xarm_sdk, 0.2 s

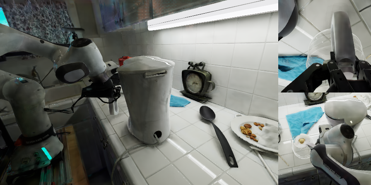R 361 -44 111, 33 38 -86, -75 66 0, 30. Camera 159 -707 403, 45 81 -37, 85 -52 -10
arm.set_servo_cartesian([360.7, -44.5, 110.6, 179.7, 30.1, -131.8])
arm.set_gripper_position(285)

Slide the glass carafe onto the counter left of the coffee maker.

arm.set_servo_cartesian([360.7, -44.5, 110.6, 179.6, 30.2, -131.9])
arm.set_gripper_position(52)
